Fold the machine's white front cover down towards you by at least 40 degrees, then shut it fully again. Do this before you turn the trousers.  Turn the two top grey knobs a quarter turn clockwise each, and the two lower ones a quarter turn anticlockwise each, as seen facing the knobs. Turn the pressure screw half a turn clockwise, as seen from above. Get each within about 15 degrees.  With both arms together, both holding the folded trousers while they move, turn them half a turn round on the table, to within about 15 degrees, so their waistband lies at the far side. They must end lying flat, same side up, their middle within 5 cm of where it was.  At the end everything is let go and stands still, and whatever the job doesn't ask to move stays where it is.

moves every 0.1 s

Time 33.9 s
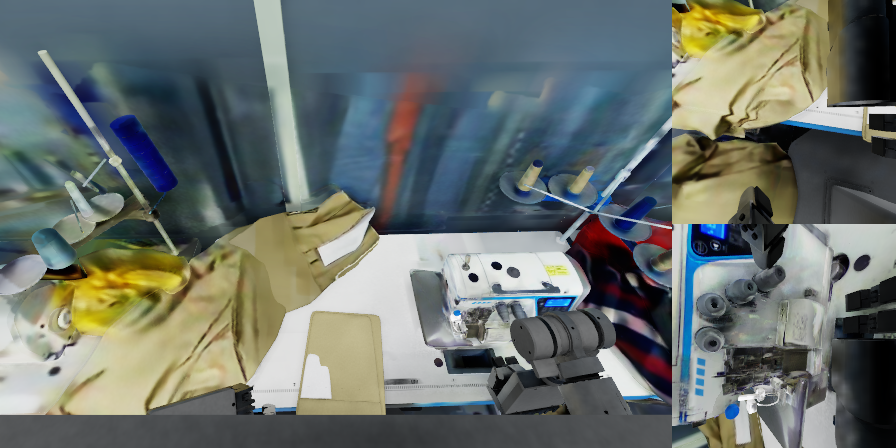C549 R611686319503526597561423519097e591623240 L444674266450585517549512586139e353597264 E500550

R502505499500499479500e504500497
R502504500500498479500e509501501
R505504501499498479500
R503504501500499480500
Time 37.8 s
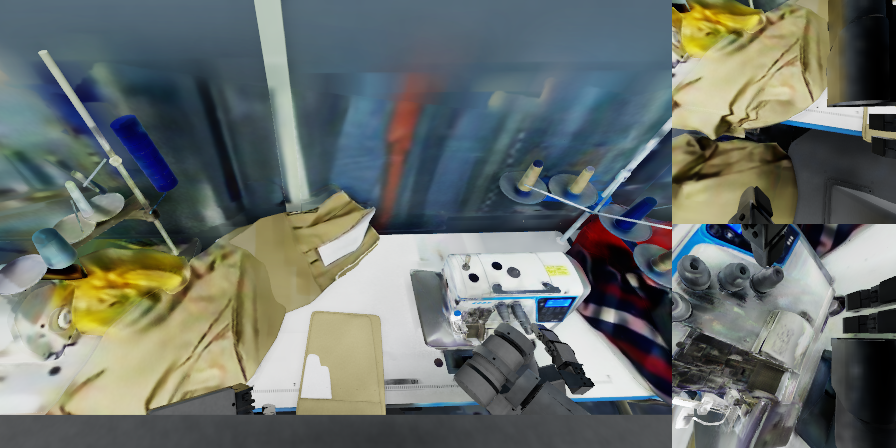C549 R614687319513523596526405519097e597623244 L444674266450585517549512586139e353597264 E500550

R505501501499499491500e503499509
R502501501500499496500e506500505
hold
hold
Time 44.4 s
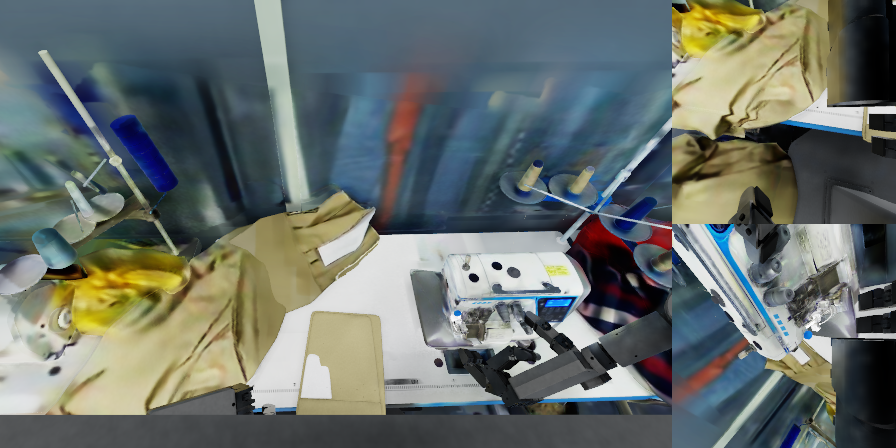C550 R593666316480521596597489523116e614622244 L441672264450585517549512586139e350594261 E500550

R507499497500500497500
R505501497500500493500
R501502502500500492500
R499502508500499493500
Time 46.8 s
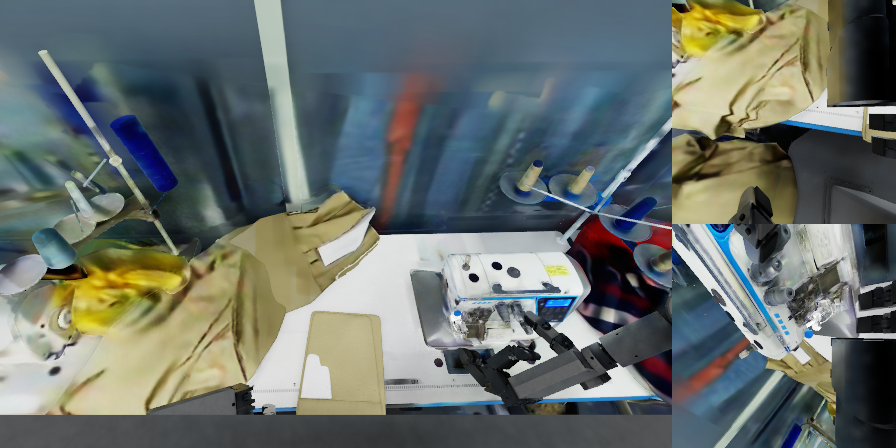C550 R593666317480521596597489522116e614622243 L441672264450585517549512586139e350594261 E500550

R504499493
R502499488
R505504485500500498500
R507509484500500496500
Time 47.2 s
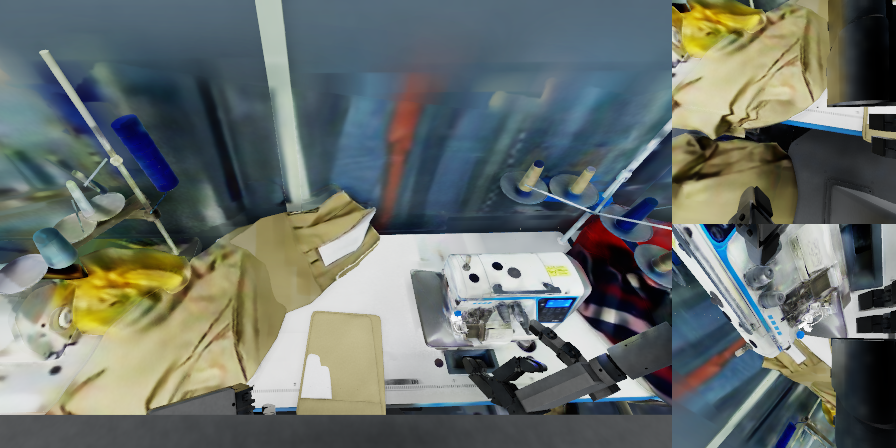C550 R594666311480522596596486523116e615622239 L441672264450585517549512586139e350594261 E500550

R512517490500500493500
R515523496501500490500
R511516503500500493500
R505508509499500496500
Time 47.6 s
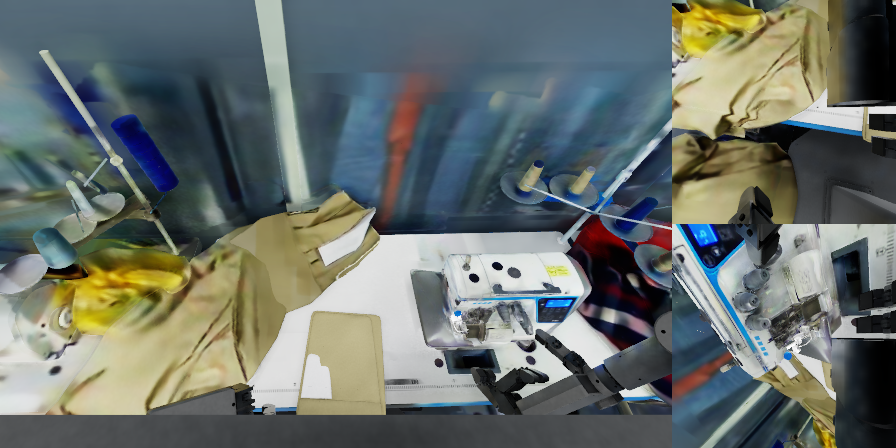C550 R599673310483524596594476523116e615622236 L441672264450585517549512586139e350594261 E500550

R502503514
R500500515
R499499512
R500500509
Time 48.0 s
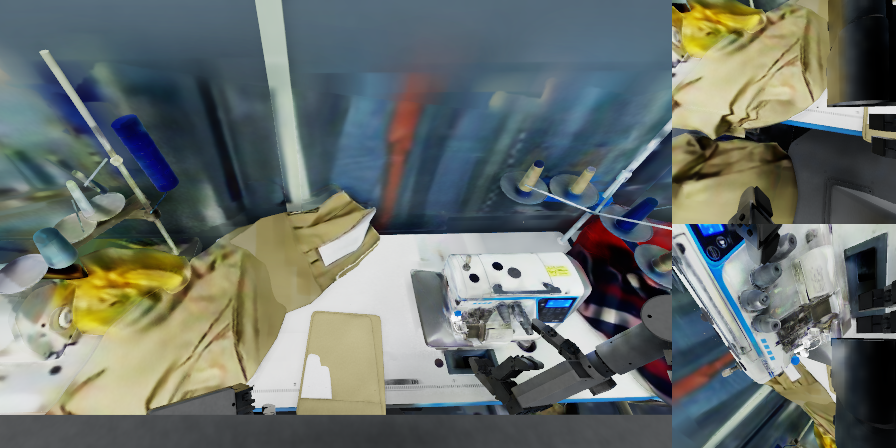C550 R599673316483524596594475523116e616621241 L441672264450585517549512586139e350594261 E500550

R500500505
hold
hold
hold
R496501499501499501500
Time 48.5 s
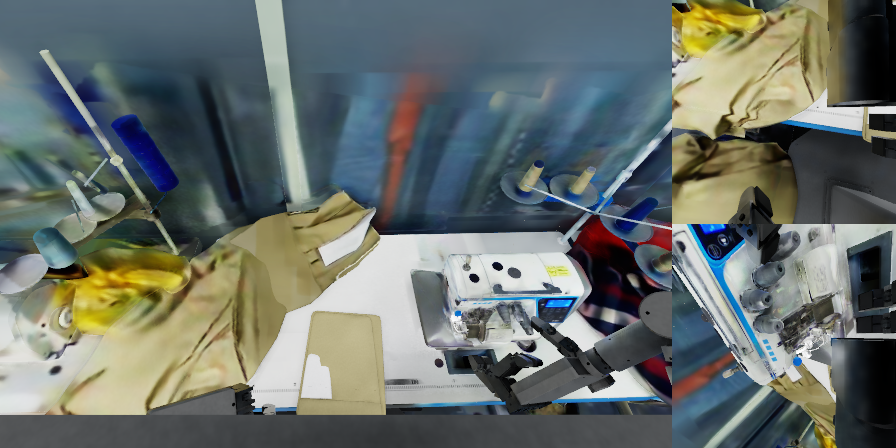C550 R599673317483523596594475523116e616621242 L441672264450585517549512586139e350594262 E500550

R493503499
R493503499
R492502499
R494501500500500496500
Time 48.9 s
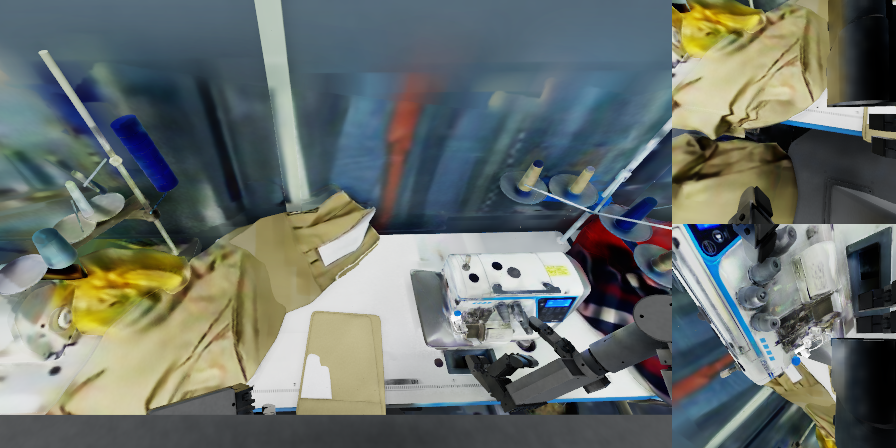C550 R598674317485523596594473522117e614622241 L441672264450585517549512586139e350594261 E500550

R495500500500500491500
R496502500501499486500
R497504501501499482500
R499506501501499481500
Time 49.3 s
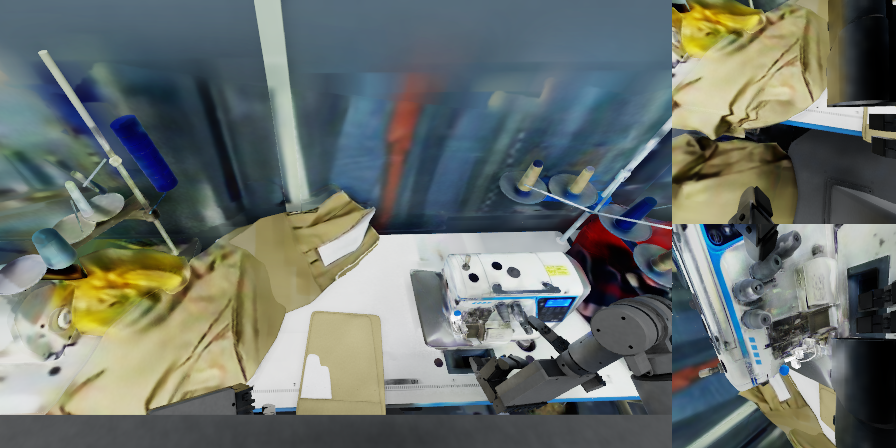C550 R598675317491526596587455520117e610622240 L441672264450585517549512586139e350594261 E500550

R500507500501498480500
R500506500500498480500
R500506501500499481500
R501506501501499480500
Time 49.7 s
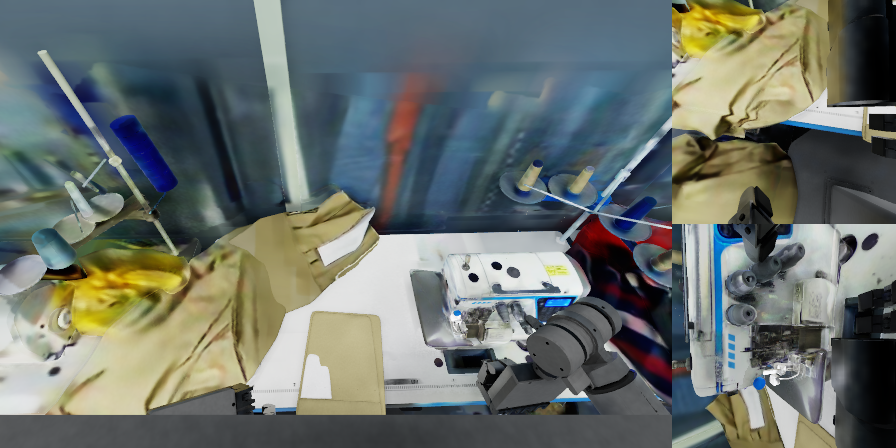C550 R600678317501527596566428519117e604621241 L441672264450585517549512586139e350594261 E500550

R502506500500498480500
R502506500500498480500
R503505501500498480500
R505503501500498485500
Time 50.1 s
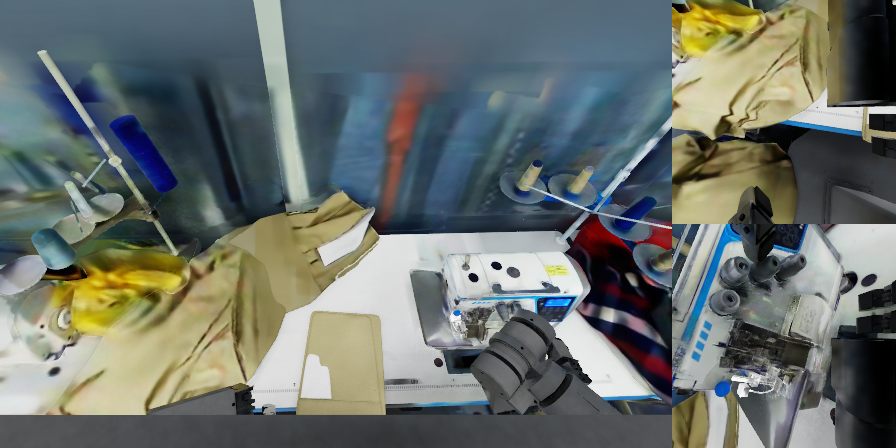C550 R602679317508525597542411519117e599621243 L441672264450585517549512586139e350594261 E500550

R506501501500499489500
R503501501500499495500
hold
hold
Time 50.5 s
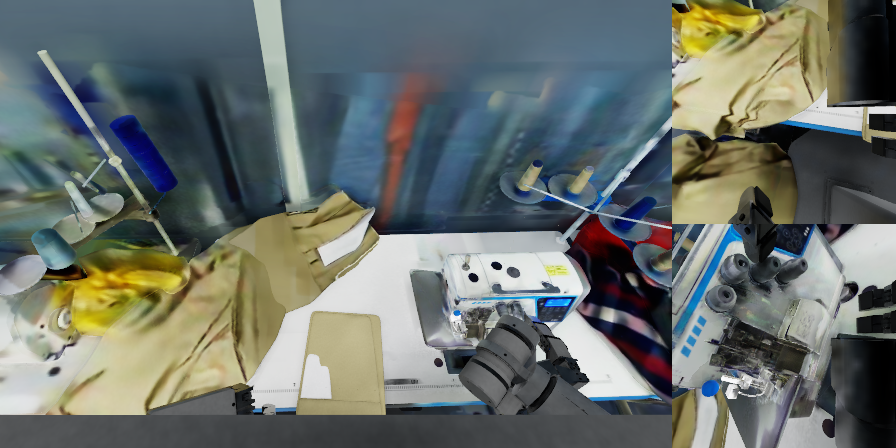C550 R603679317509524597535408519117e598620244 L441672264450585517549512586139e350594261 E500550

R498501501
R498501501
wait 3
R500496499499499499500
R502492498
R501491498500499508500
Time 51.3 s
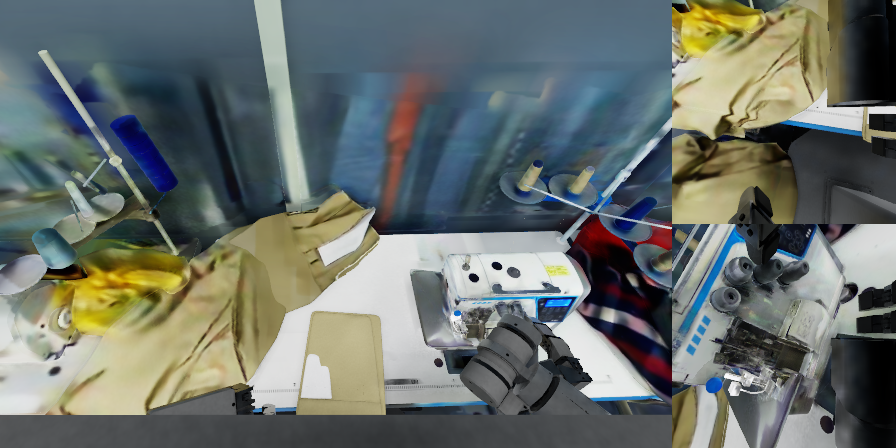C550 R603678316506525597537410521116e599621243 L441672264450585517549512586139e350594261 E500550

R500492497500500515500
R498494498499501524500
R495496500499500532500
R497495501500501534500
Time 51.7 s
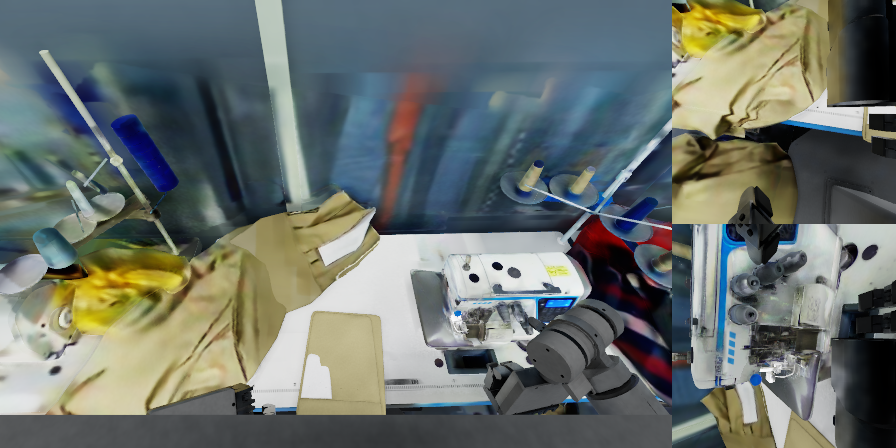C550 R601676315495528596569432524116e606622240 L441672264450585517549512586139e350594261 E500550

R499496500499501534500
R496496505500501526500
R497498509500501518500
R497499506500500510500
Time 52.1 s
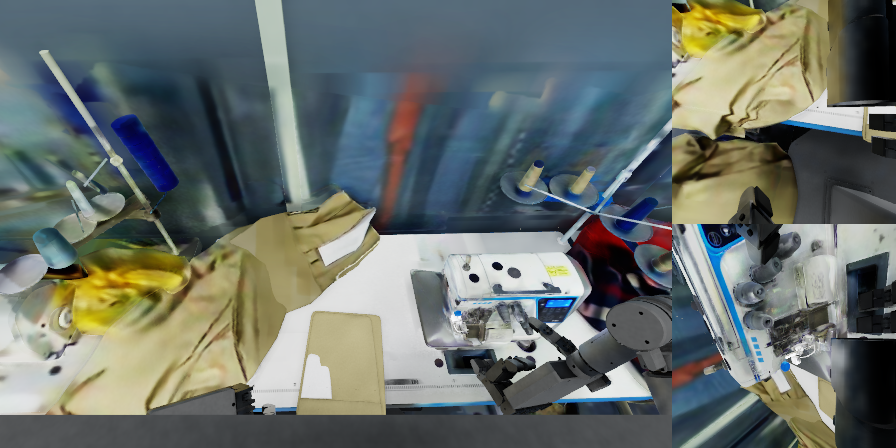C550 R599674316485525596589460524116e612622241 L441672264450585517549512586139e350594261 E500550

R501500502
hold
hold
hold
R496502500499501500500
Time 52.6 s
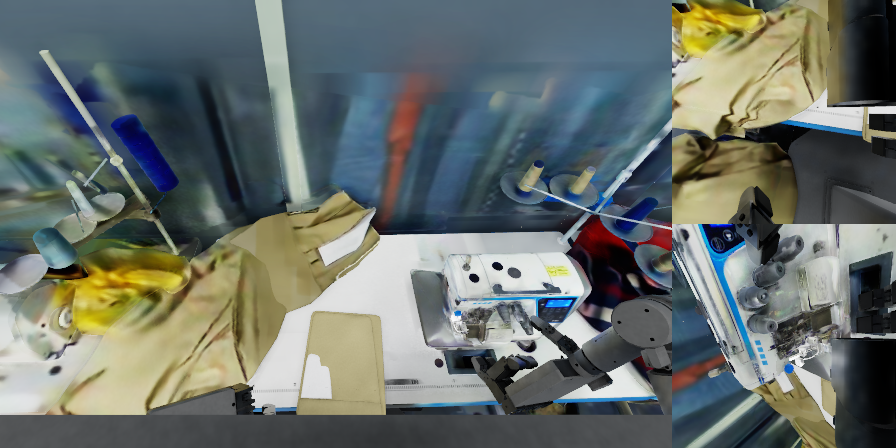C550 R600675317486525596589461523116e612622241 L441672264450585517549512586139e350594262 E500550

R493503499
R492503499
R493503500
R494502500500500495500
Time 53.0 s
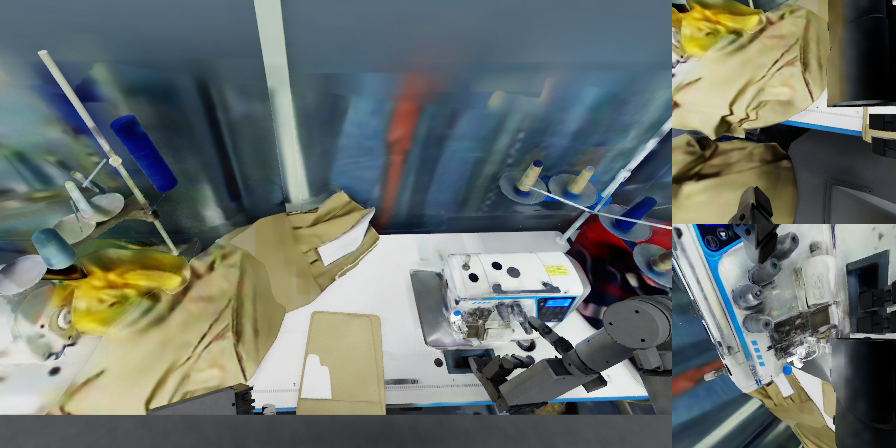C550 R599676317490526596589459521117e610622241 L441672264450585517549512586139e350594262 E500550

R495500500500499491500
R496502501501498486500
R498505501501499481500
R499506500501499480500
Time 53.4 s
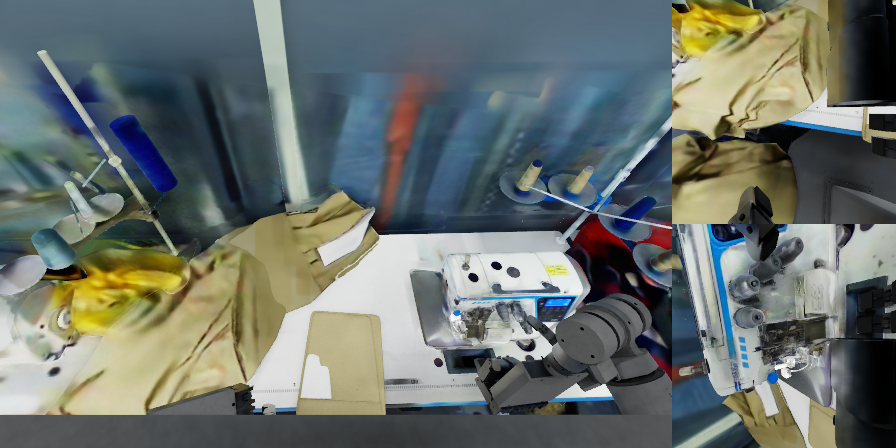C550 R599676317496527596579441520117e606622241 L441672264450585517549512586139e350594261 E500550

R501506500500498480500
R501506501500498481500
R502506501501498480500
R502506500500498480500
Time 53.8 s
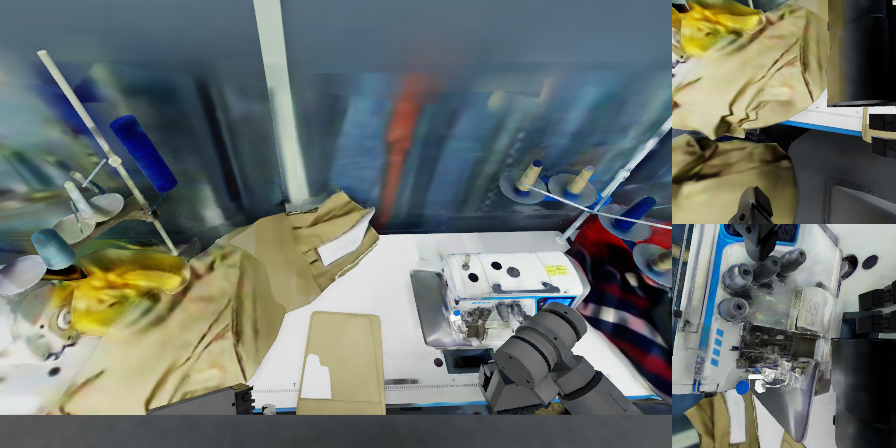C550 R601679317505526596554418519117e601621242 L441672264450585517549512586139e350594261 E500550

R503505501500499480500
R505503501500499485500
R506502501500498489500
R503501502500499495500
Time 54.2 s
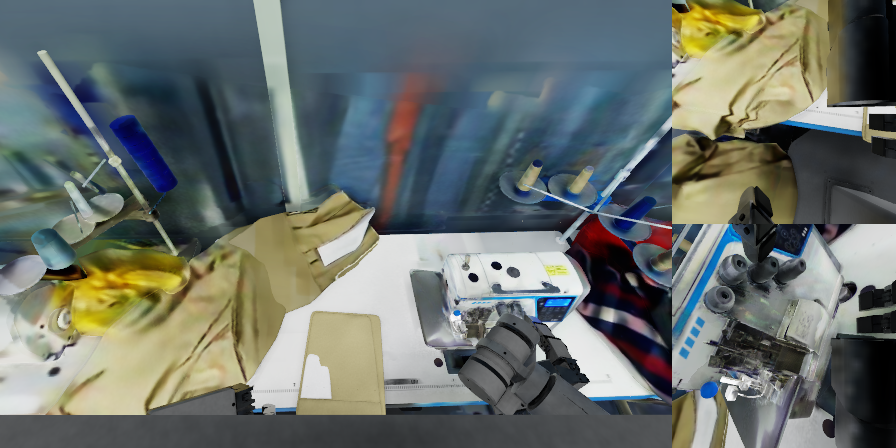C550 R603680317510524597535408519117e597620244 L441672264450585517549512586139e350594261 E500550

hold
R498500501
hold
R498501501
R499501501
hold
R498501501
R499498500499498500500
R500495498
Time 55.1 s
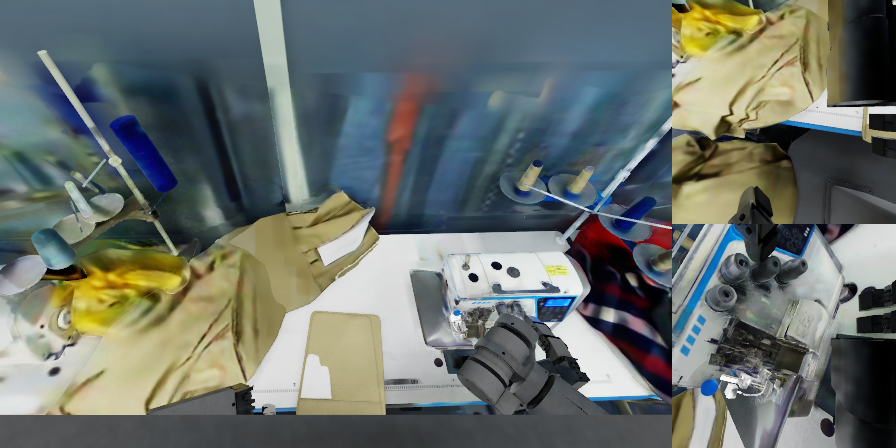C550 R603679317508525597535409521116e597620244 L441672264450585517549512586139e350594261 E500550

R501496493
R501497488
R495495485500499496500
R489493485500499492500
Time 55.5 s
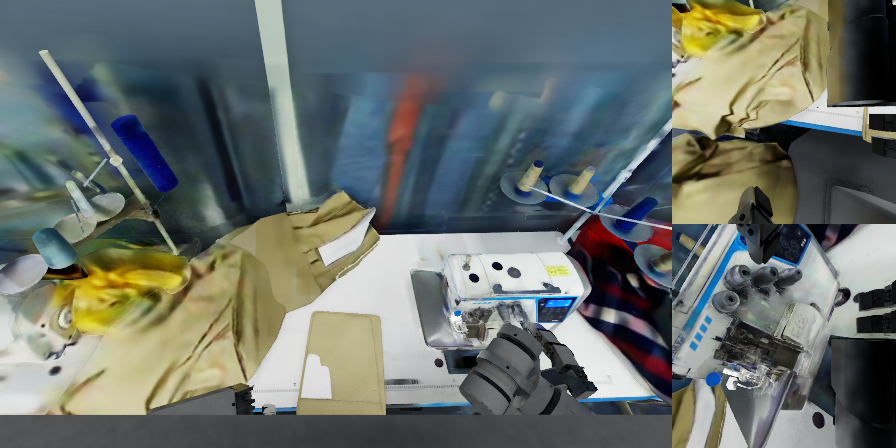C550 R602677311508525597531407521116e595620241 L441672264450585517549512586139e350594261 E500550

R477488491500499485500
R470483498501500478500
R475488506500499485500e472489524
R485493512499498493500e487492524
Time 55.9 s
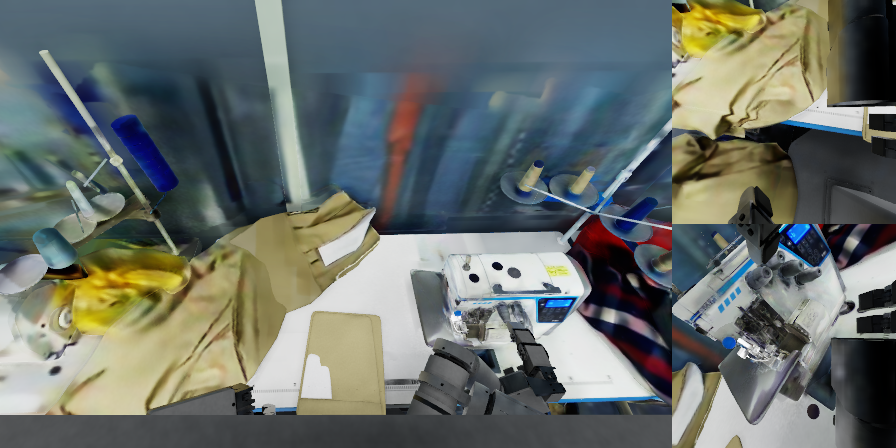C550 R592672311513522597509403521116e584617246 L441672264450585517549512586139e350594261 E500550

R495495518501499497500
R499499516
R500500512
R500500508
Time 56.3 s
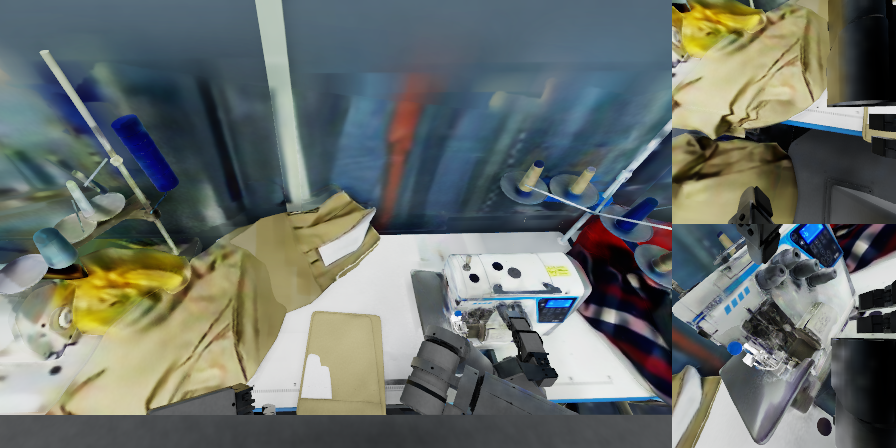C550 R592671316514521597507402520116e583615252 L441672264450585517549512586139e350594261 E500550

R499500504
Re504499506
Re505500505
R501499502
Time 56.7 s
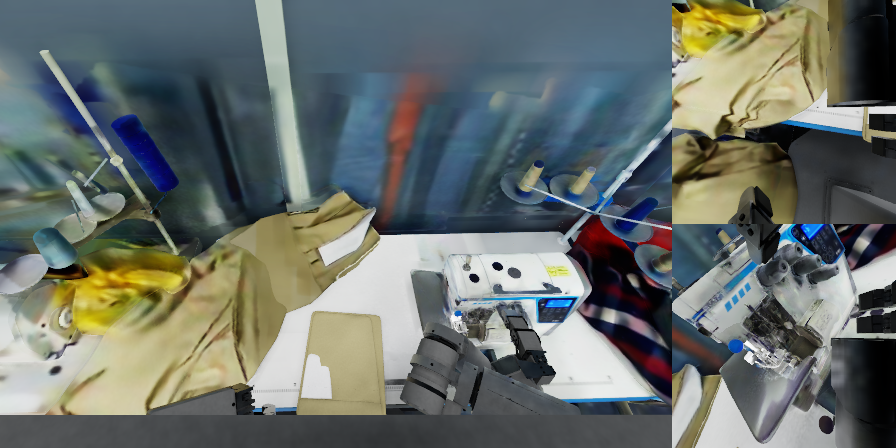C550 R592671317514522597507403521116e583615254 L441672264450585517549512586139e350594261 E500550

hold
hold
hold
hold
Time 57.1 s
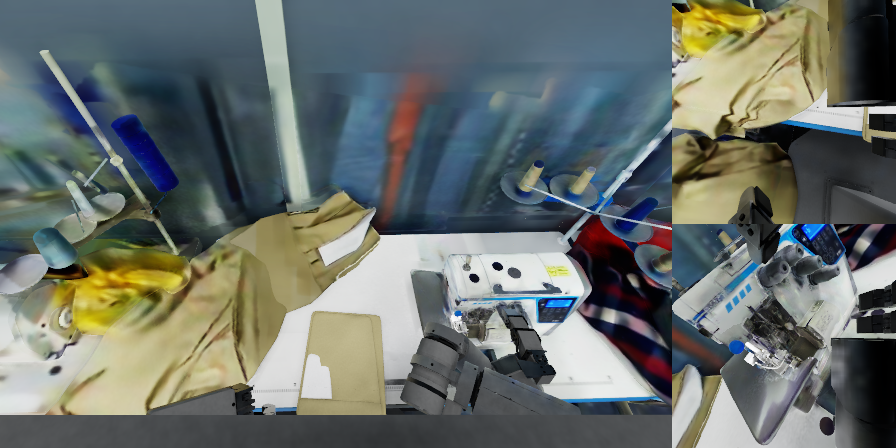C550 R592671317514522597507402521116e583615254 L441672264450585517549512586139e350594261 E500550

hold
hold
R500503499500501499500
R501506498
R501506499
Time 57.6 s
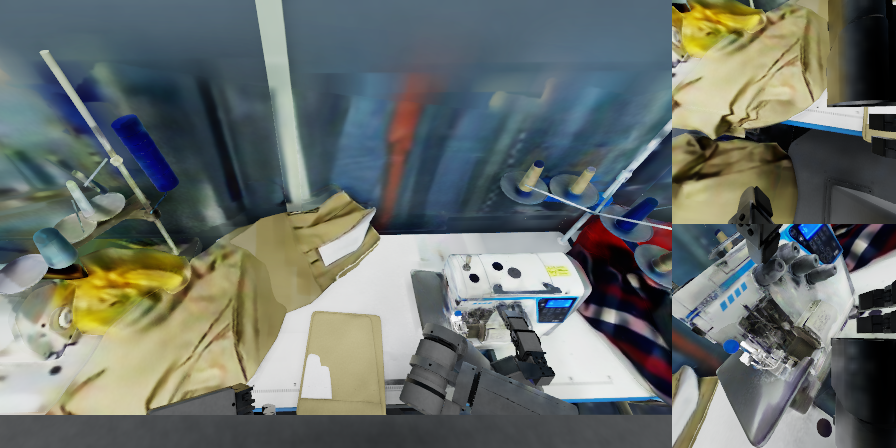C550 R592673317515521597506402521116e583615254 L441672264450585517549512586139e350594261 E500550

R499505499
R499502500
Re505500504
Re505501504
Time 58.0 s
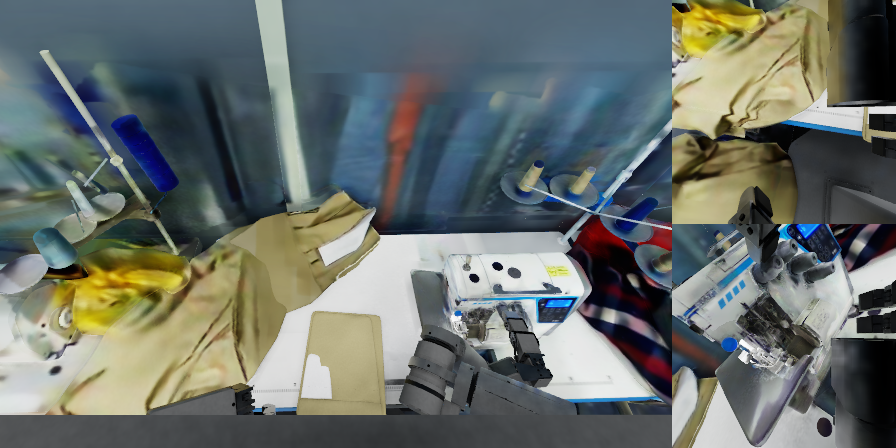C550 R592673316516521597506402520116e583614255 L441672264450585517549512586139e350594261 E500550

hold
hold
hold
R499501500501500506500
R497502500501500511500
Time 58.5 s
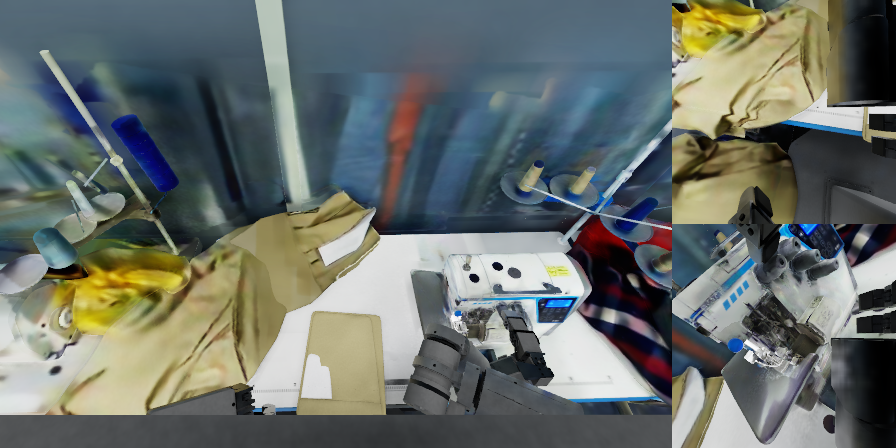C550 R591673317514520597512403519116e586615254 L441672264450585517549512586139e350594261 E500550

R495501500500500516500
R495500499499500521500
R495499499499500523500
R495498500499500522500
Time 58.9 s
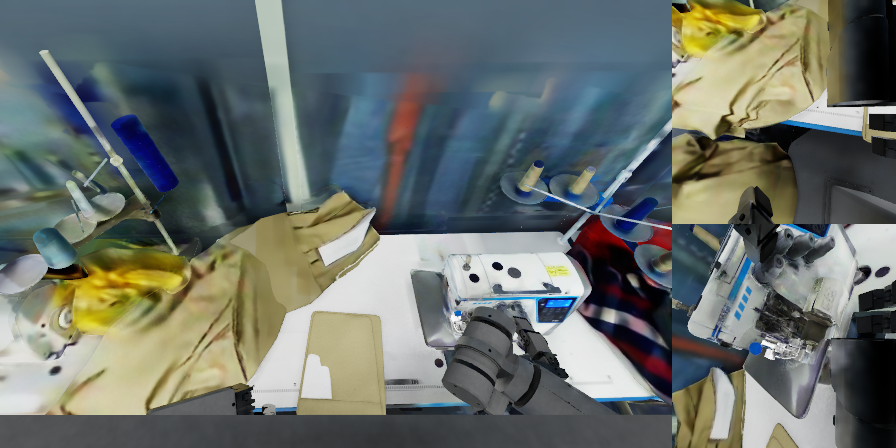C550 R589672317507525597541411519117e595619250 L441672264450585517549512586139e350594261 E500550

R495498500499500522500e524505493
R495497500500500522500e523504492
R496497500500500517500
R497499500499500512500
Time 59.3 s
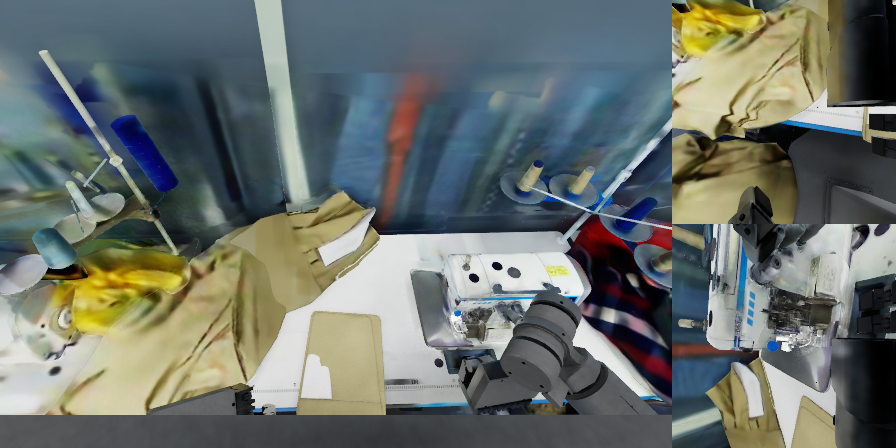C550 R587671317500527596565427520117e603620247 L441672264450585517549512586139e350594261 E500550

R498499501500499506500
hold
hold
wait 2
R503497498
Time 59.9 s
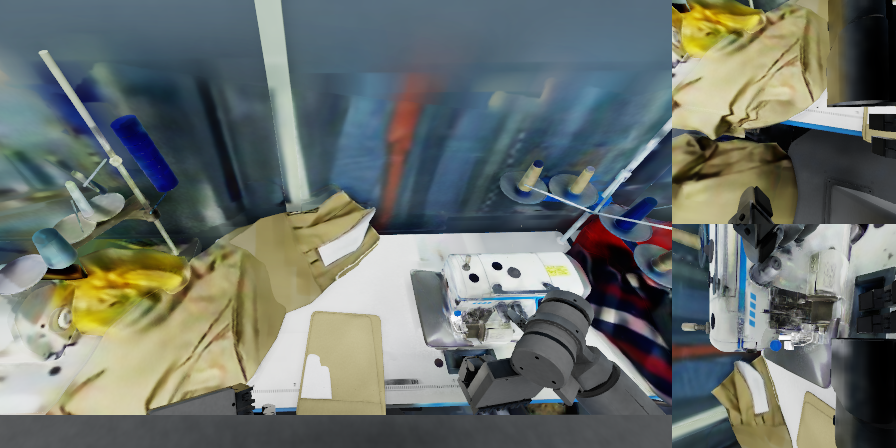C550 R587671317498527596567429521117e604620247 L441672264450585517549512586139e350594261 E500550

R505494495499499500500
R506496496499500491500
R506499498500500483500
R505502499501499472500
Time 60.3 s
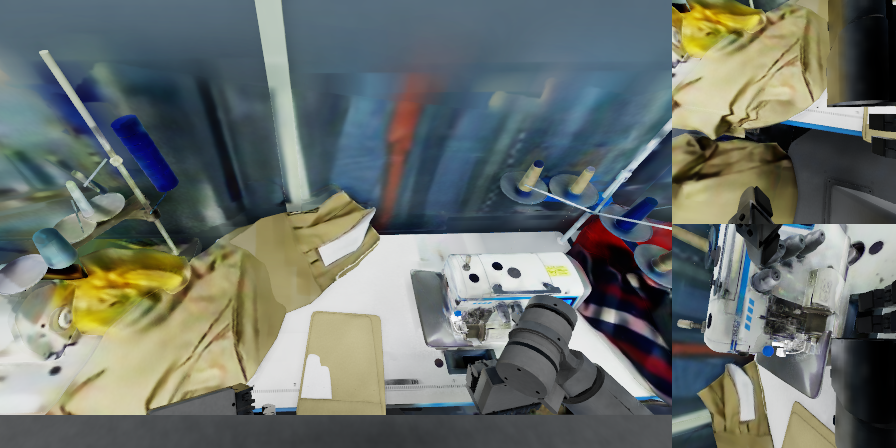C550 R591670315503527596552418522116e601620248 L441672264450585517549512586139e350594261 E500550

R506503500501499463500
R503503504500499470500
R499501509501499479500
R499501506501499489500
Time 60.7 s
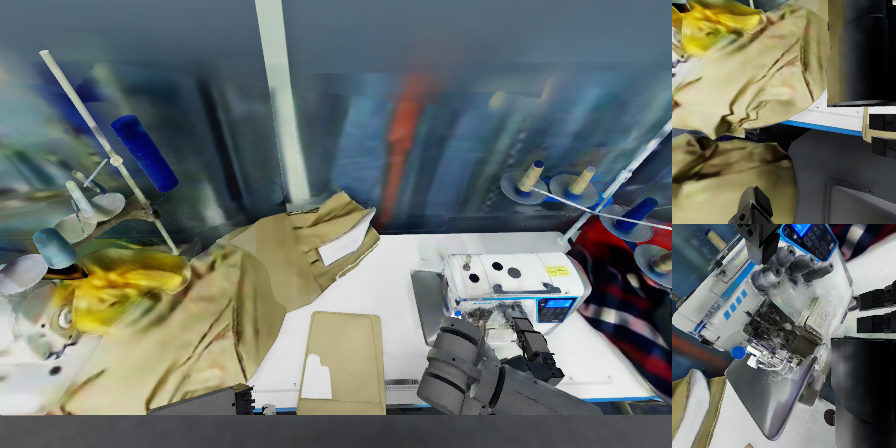C550 R592671316513523596516403521116e589616254 L441672264450585517549512586139e350594261 E500550

hold
hold
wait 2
R498502500
R497504500
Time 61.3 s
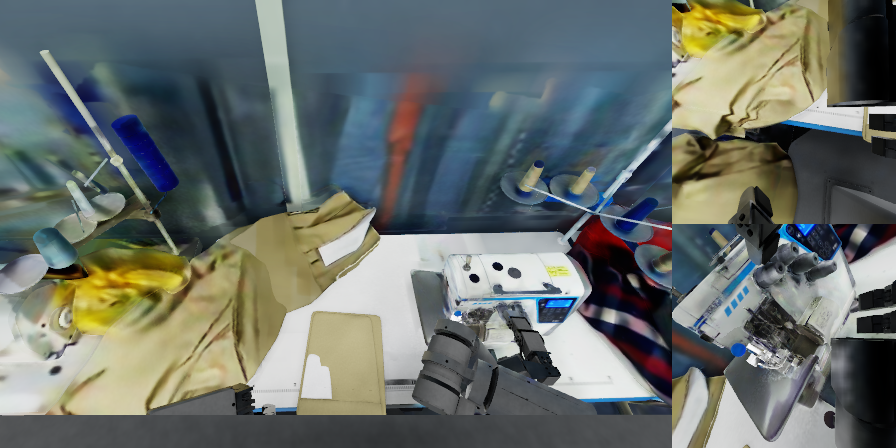C550 R592672317513523596514403521116e588616255 L441672264450585517549512586139e350594261 E500550

R498504500
R499504500
R500503500
Re504500504
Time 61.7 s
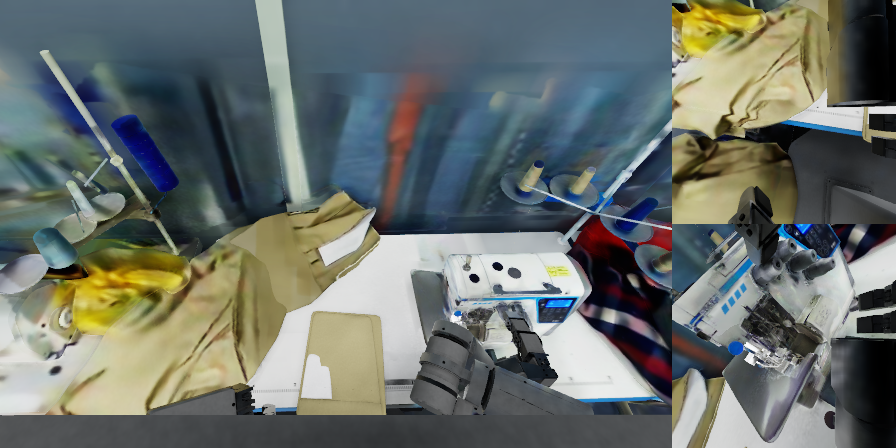C550 R592673317514522597514403520116e587616255 L441672264450585517549512586139e350594261 E500550

Re504500505
hold
hold
hold
R498501501499499505500
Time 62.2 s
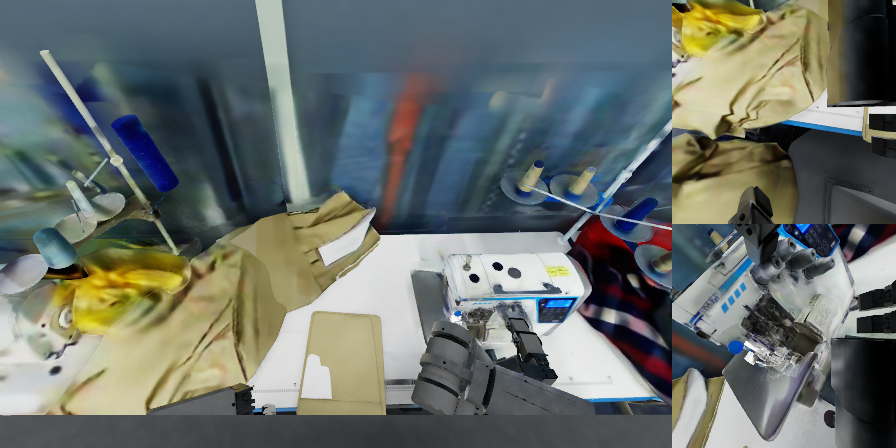C550 R591673317514522597516403520116e589616256 L441672264450585517549512586139e350594261 E500550

R497501501499499510500
R497500500499500515500
R495499500499500519500
R494499500499500520500
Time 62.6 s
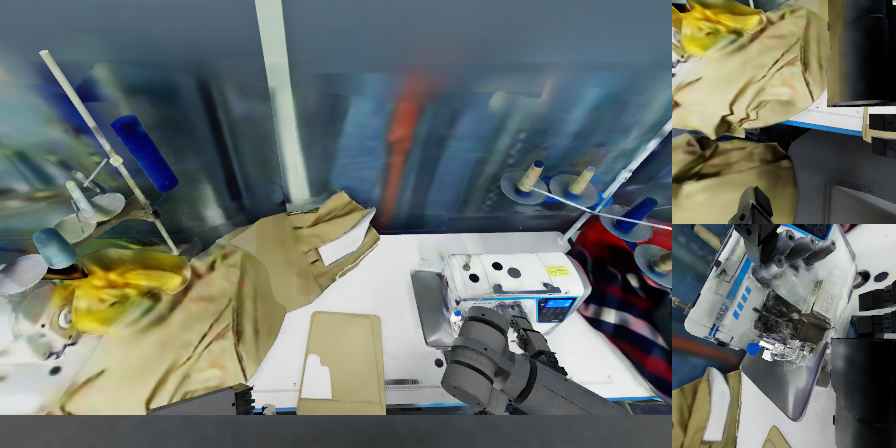C550 R589672317508525596538410521117e597618253 L441672264450585517549512586139e350594262 E500550

R495499500499500519500
R495498501500500519500
R495498500500499520500
R497498500500499516500
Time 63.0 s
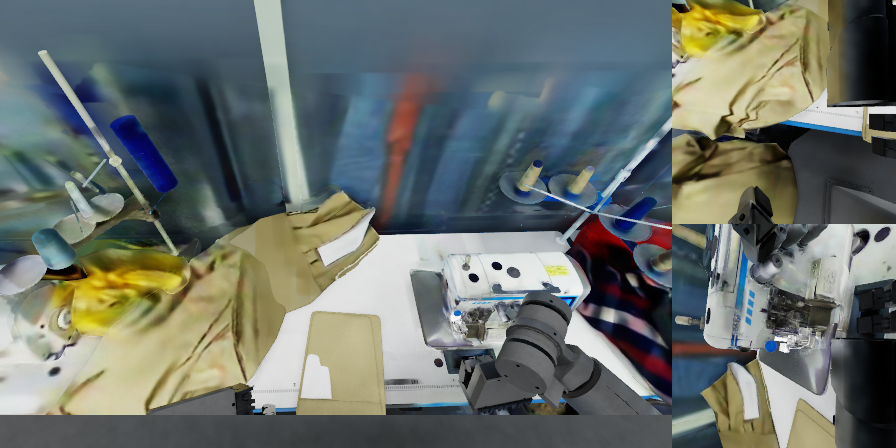C550 R587671317500527596562425521117e604620249 L441672264450585517549512586139e350594261 E500550

R498498501500500511500
R499500500499500505500
hold
hold
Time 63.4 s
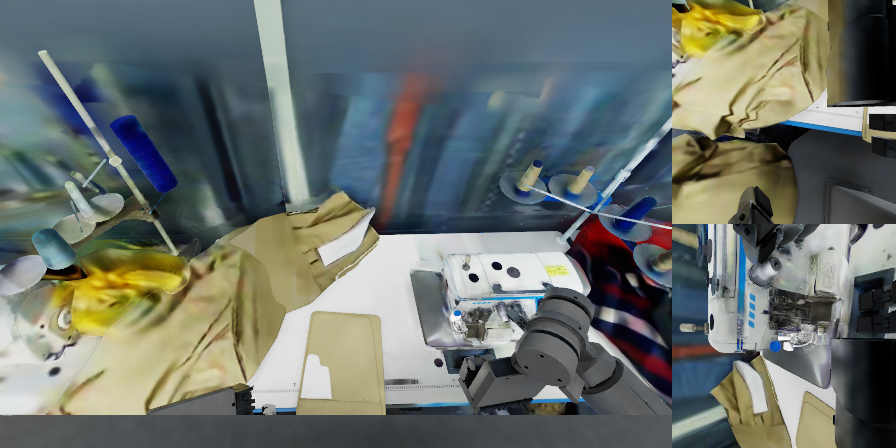C550 R588671317498528596567429522117e607620248 L441672264450585517549512586139e350594261 E500550

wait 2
R500498500
R502496498501499500500
R502496492
R502497488
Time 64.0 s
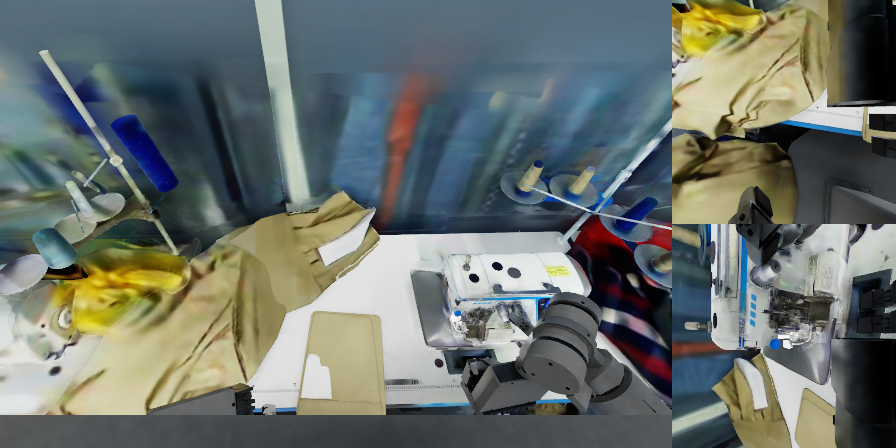C550 R588670315497527596567430522116e607620246 L441672264450585517549512586139e350594261 E500550

R501497489
R500497490500500501500
R496489491499499507504
R493481490498498511500
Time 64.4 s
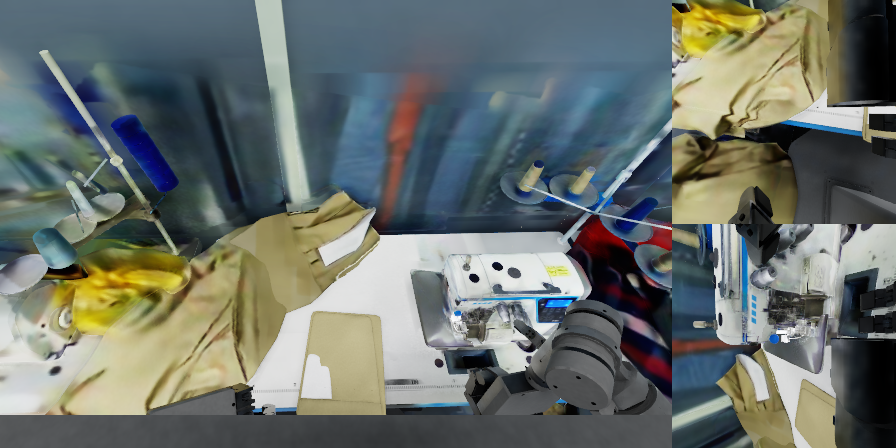C550 R587668310495528596570433524118e608621243 L441672264450585517549512586139e350594261 E500550

R488471496497498517510
R484464501496497522509
R481463512496496524513
R480467520496496524509
